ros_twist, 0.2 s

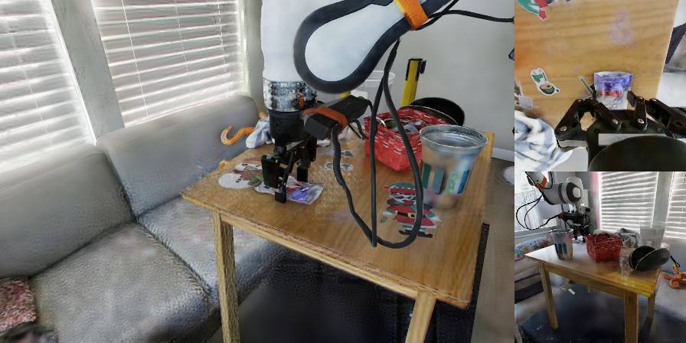R 530 235 7, 0 -1 -100, -22 98 0, 69. Camera 145 595 334, 71 -52 -47, -61 -79 -6

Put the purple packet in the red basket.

twist: {linear: {x: -0.008, y: -0.017, z: 0.058}, angular: {x: 0.00, y: 0.00, z: 0.00}}
gripper: {position: 0.029}
